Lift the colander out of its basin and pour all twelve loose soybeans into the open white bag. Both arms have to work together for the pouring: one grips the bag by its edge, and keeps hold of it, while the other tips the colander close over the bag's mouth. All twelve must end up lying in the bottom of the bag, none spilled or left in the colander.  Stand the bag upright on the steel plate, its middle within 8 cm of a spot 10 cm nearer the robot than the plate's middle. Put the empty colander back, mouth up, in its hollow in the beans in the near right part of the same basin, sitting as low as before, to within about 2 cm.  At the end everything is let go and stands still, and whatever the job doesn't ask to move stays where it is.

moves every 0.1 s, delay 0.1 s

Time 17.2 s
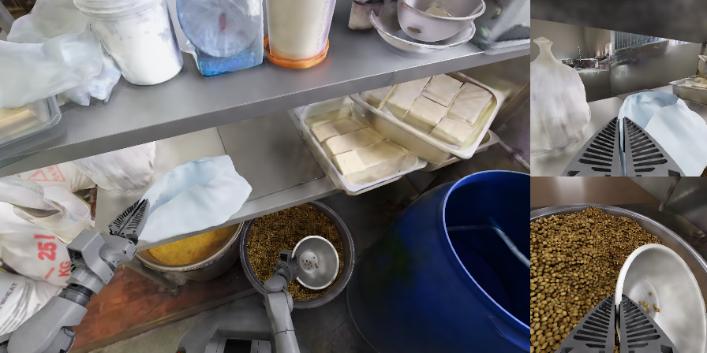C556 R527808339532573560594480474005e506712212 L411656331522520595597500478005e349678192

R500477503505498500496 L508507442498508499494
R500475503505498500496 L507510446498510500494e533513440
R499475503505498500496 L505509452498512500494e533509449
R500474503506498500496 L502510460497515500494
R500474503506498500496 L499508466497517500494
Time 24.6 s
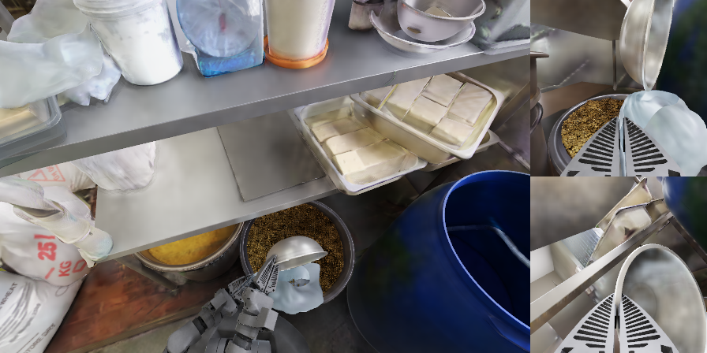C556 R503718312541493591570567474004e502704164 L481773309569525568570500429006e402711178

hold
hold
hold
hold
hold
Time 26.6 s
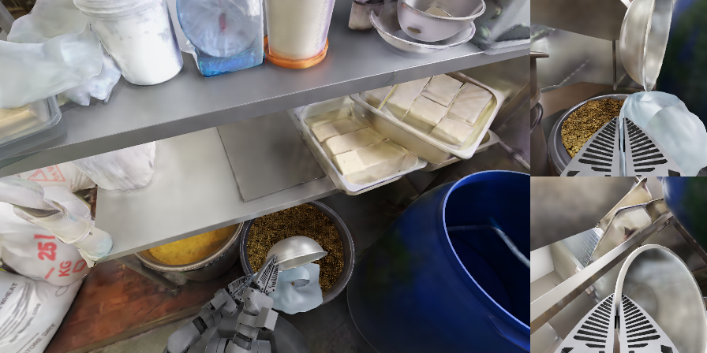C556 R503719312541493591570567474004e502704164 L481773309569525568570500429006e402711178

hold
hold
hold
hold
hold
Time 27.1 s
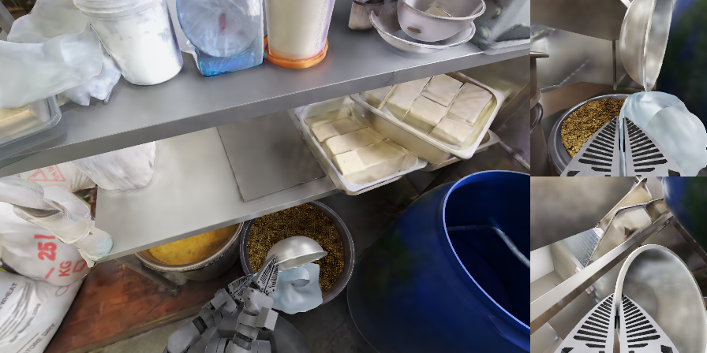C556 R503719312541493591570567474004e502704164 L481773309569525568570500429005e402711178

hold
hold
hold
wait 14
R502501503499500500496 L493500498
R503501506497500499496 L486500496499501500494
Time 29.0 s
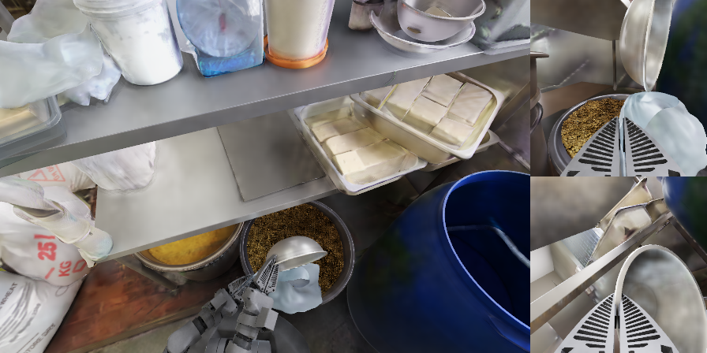C556 R503719312541494591569567474004e502704164 L481773309569525568570500429005e402711178

R507502515494500498496 L469502491498501499494
R511503521492501498496 L456505486496500499494
R514504528490501497496 L443505480495500500494
R515503533488501497496 L437503476495500499494
R516503535487501497496 L436496473496500499494
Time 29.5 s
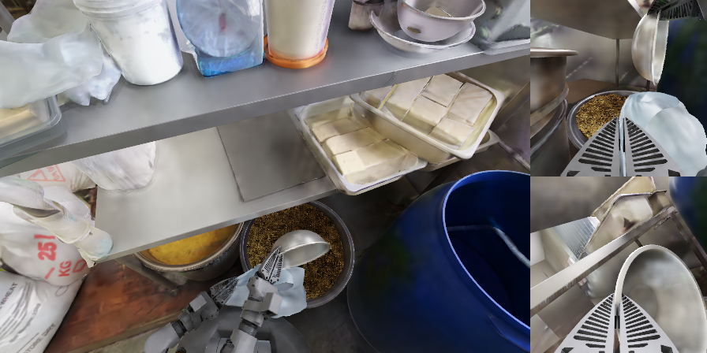C556 R507720322541504591572561465004e502705167 L461772305570526567570496429005e394708173

R516502535487500497496 L439489471496499500494
R515505532488499496496 L443479468497499501494
R514508529488499495496e490504524 L447472465498499500494
R514516523486497493496e493504521 L449468464499498500494
R512521518486496492496 L449468465
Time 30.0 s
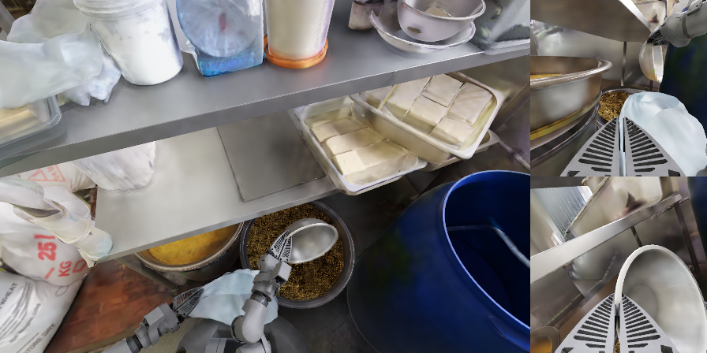C556 R516724337541522589576546454004e500708177 L429761293568528568572494431005e382697161

R511528512486494491496 L456463468498499500494e478462470
R511532508485492490496 L462458473498499501494e478458472
R511534506485492489496 L474450480497500502494
R511533506485492489496 L483444486497500501494
R510534506486492490496 L493437491496500501494
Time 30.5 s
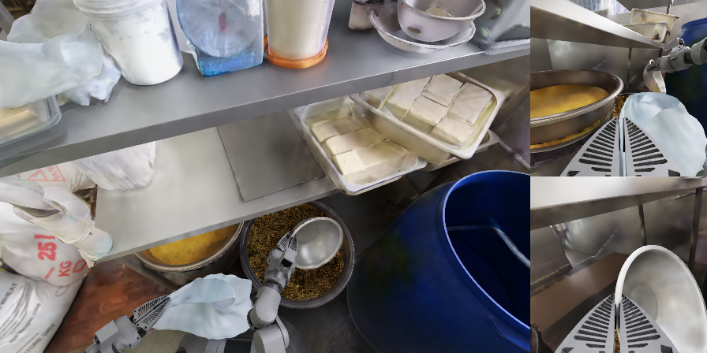C556 R521740341535539585586521454004e504711185 L409738283565529570574494433005e373679148

R509533505488492490496 L497434495496500502494e486456482
R507532503490494492496e504502513 L501433497497501502494e486458487
R507531502492495494496e501501510 L502435497497502501494
R504531500493496495496 L504435499499501499494
R504531499494496495496 L506435501501501497494
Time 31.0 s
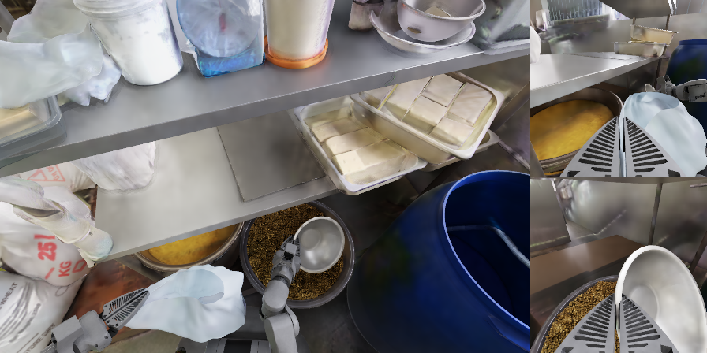C556 R525756343531550581593502463004e508713191 L405702283564532570575494434005e368662141

R506530499494496495496 L508434504504501495494
R507530499494497495496 L510434506507501494494
R506530499495497495496 L515441513509498493494
R505530499495496495496 L519448518509496493494
R504529499495496495496 L526460526509493494494
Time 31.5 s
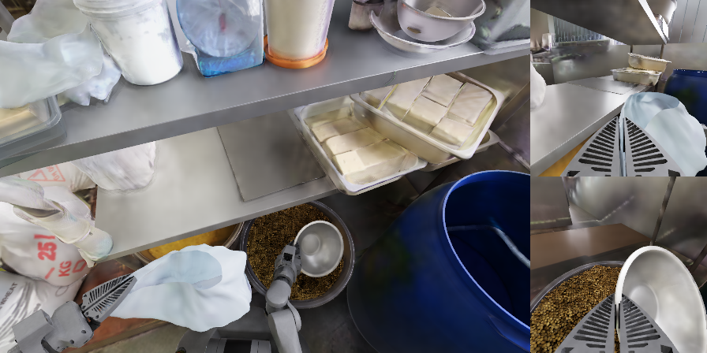C556 R526771343530556577595492469004e512714195 L410669287566518573575493434005e367660141

R504529500495496495496 L532471534509491494494
R503529499495497495496 L538480543507490494494
R503528498495498494496 L539486550506490496494
R501528497494499494496 L539492555504492499494
R501528496494500493496 L537492559503494501494
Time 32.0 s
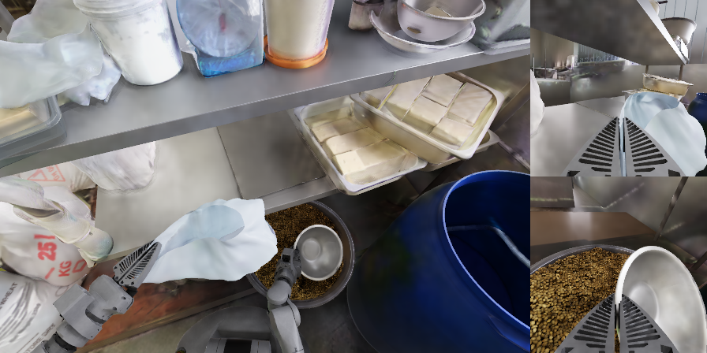C556 R527786341530561573595482476004e514715199 L427659307553503585584490447005e363674154

R501528496494501492496 L536492562503495502494e457517600
R500528495494501492496 L535491565503496502494e465507608
R500526496495501493496 L532489566502496503494
R499527496495500493496 L527485568501496503494
R499527496495500492496 L521484570499497504494
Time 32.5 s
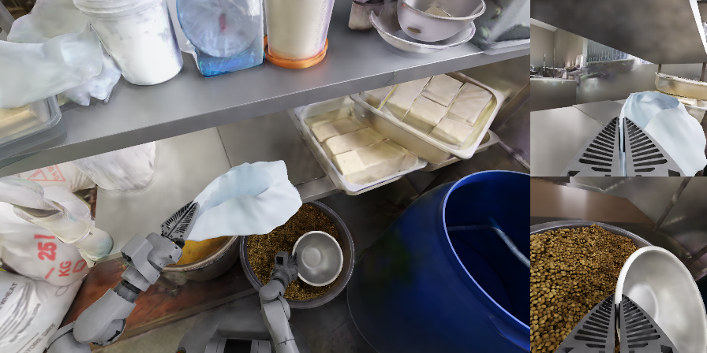C556 R527801339538565566592469478004e510713206 L447662338546505589589490455005e351681202

R500526496494501492496 L516483571498498505494
R499525496495501493496 L511482573496499506494
R498524497495501493496 L509483573493500505494
R499522498496501494496 L508484570492500505494
R499518501497500495496 L509487566493501504494
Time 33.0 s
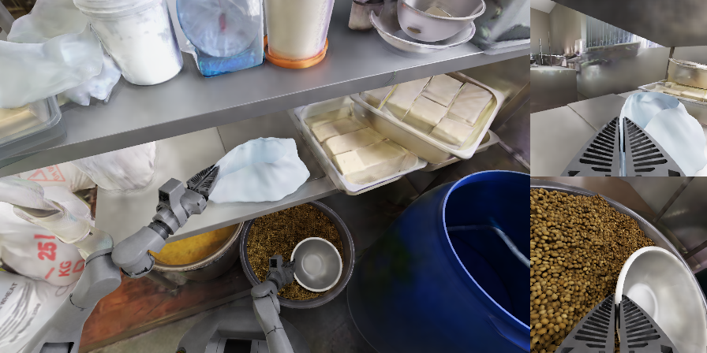C556 R527815335546567559588456481004e505710217 L457663371544520588590492457005e358675244

R500513502499500497496 L508491553495501503495e525477546
R501510502 L506496541496500502495
R502507501 L506503524
R502507501 L503505513
R500505501 L501505506
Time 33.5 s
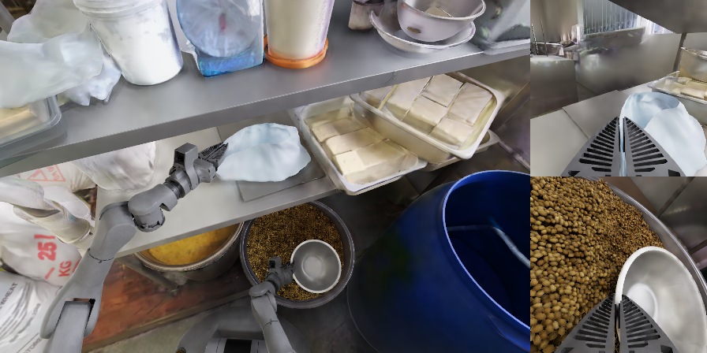C556 R527822335548566557586453481004e501706226 L461663391544529585590493457005e368666262

R500502502 L500504503
L500502501
hold
hold
hold
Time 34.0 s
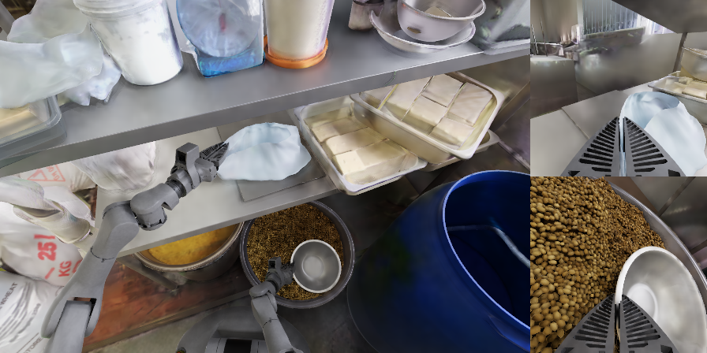C556 R528823336548566557586453481004e501705229 L461664393544528585590493456005e369666262

hold
hold
hold
hold
hold
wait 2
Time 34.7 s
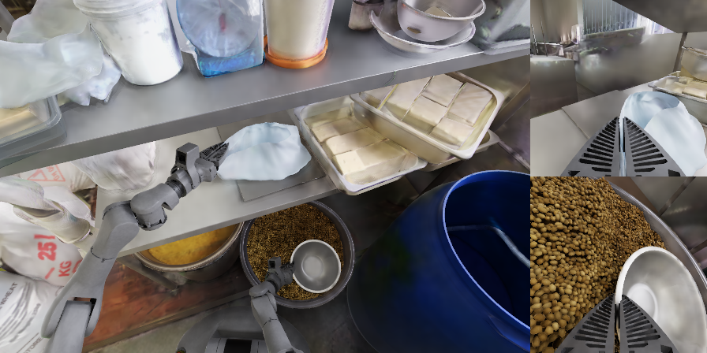C556 R527823336548566557586453481004e500705229 L461664393544528585590493456005e369666262

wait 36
R500500500500500500526 L500500500500500500525
R500500500500500500526 L500500500500500500525
R500500499500500500520 L500500500500500500520
hold
R500502498
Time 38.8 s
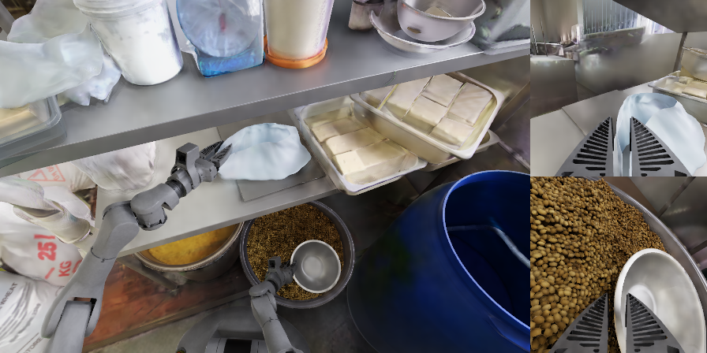C556 R527823336548566558586453481028e500705229 L461664393544528585590493456028e369666262

R500502497
hold
hold
R500501498
R497497496500500500506 L499495499500501500509
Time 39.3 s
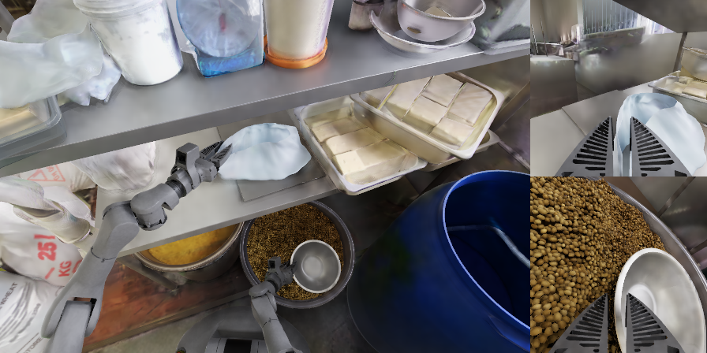C556 R527823336548566557586453481028e501705228 L461664393544528585590493456028e369666262

R495492493500500500506 L498491497500501500509
R491487486500500500508 L495482493500500500511
R488483481500499500506 L495475490500500501507
R487477477501499503508 L491473482500500501511
R488473476503500505506 L487472475501500500509
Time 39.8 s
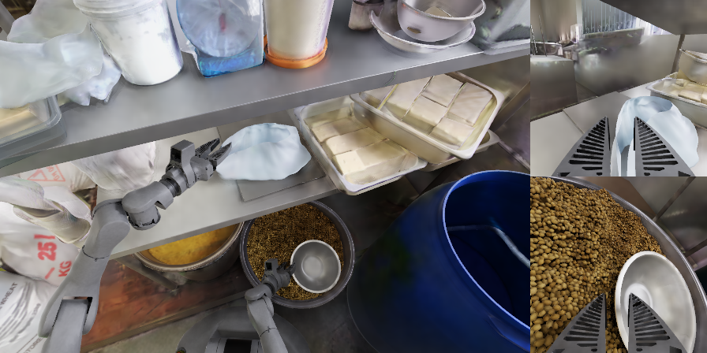C556 R523816332548566558587454481038e502709216 L460658389544529585589492456042e367664262

R488469474504500507509 L485476469501500501512
R487467474505500508506 L484482466500500501509
R490476479504499507506 L487488474500499501508
R492486484503499505500 L491494482500499501505
R495495491e497498485 L496498491e492493494
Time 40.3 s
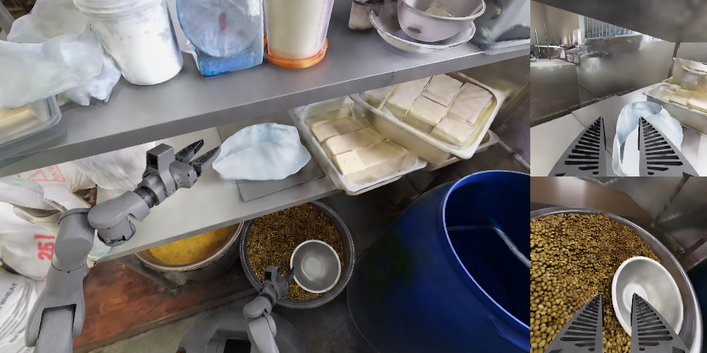C556 R518801322541565564591464478048e505712195 L453647376544528585590492456057e362663257

R496500496e494498494 L498500497e493492496
R498501499 L498498500
L500496499
L501497499
L501497499
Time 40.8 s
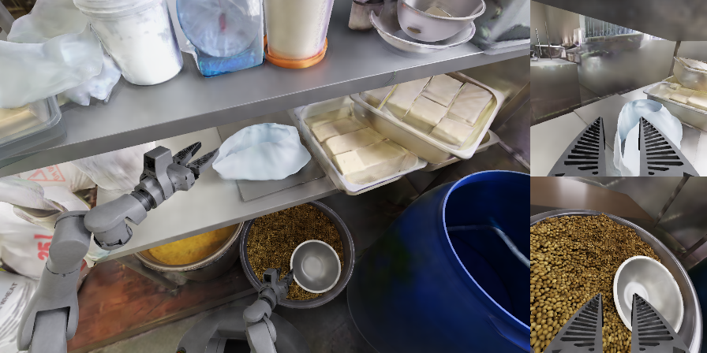C556 R517800321540565565591466478049e504712191 L452647375543529585590493457058e360662256

L501498499
hold
hold
hold
hold
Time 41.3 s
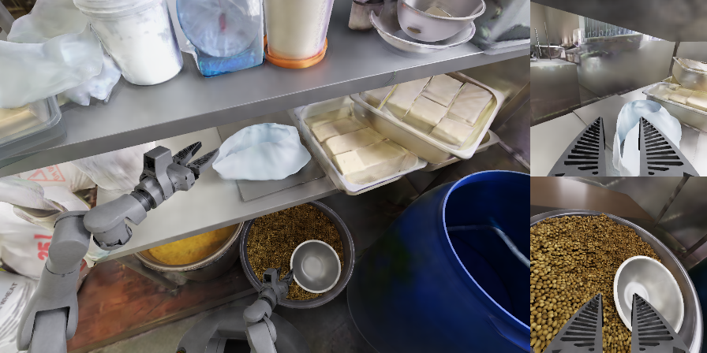C556 R517800321540565565591466478049e504712191 L452647375544529585590493456058e360662256

hold
hold
hold
hold
hold
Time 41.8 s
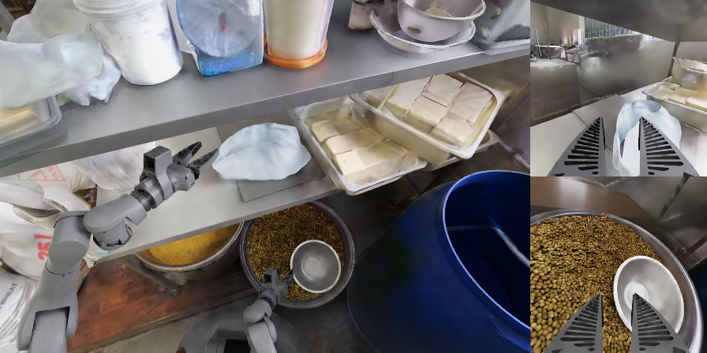C556 R517800321540565565591466478049e504712191 L452647375544529585590493456058e360662256

hold
hold
hold
hold
hold
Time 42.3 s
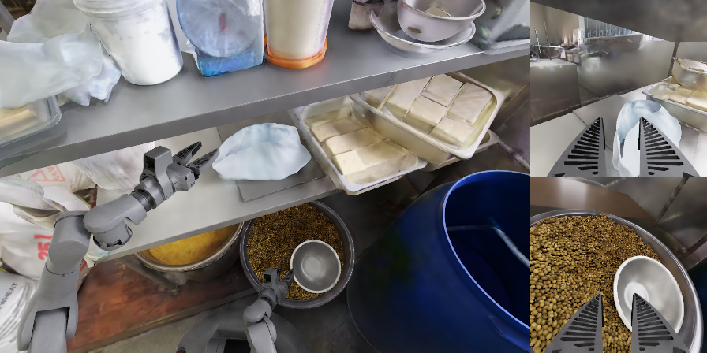C556 R517800321540565565591466478049e504712191 L452647375544529585590493456058e360662256

done
